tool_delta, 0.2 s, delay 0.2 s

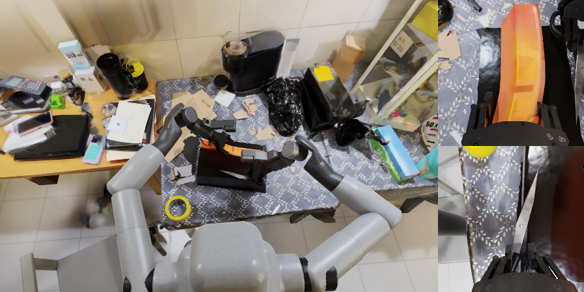R 110 1031 373, -55 83 -3, 0 4 100, 23. L 33 1015 499, 65 75 -11, -16 -1 -99, 57. Camera 1187, -1 89 45, 100 1 0

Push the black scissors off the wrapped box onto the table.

R400481439476502536477 L519517482501500499460
